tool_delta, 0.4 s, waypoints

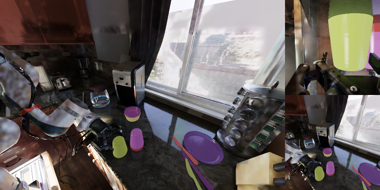R -115 436 304, 85 28 -45, 48 -1 88, 81. Camera 504, 0 48 88, 100 0 0

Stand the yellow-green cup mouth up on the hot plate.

R503501503500501499501
